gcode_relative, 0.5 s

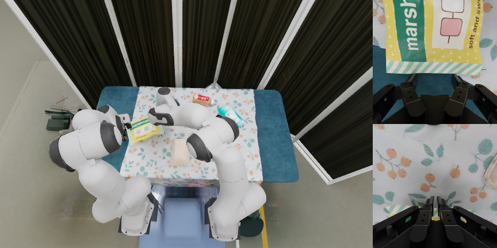R 525 157 64, -6 10 -99, -91 -41 1, 8. L 425 394 53, 4 -10 -99, -92 -40 0, 64. Camera -104 -12 1237, 47 1 -88, 5 -100 2

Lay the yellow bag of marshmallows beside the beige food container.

T1 G91 G1 X-44.7 Y2.6 Z9.8 A-0.1 B0.0 C-4.5 S8.0
T2 G91 G1 X-26.9 Y-0.4 Z9.6 A0.5 B0.2 C-4.1 S63.8
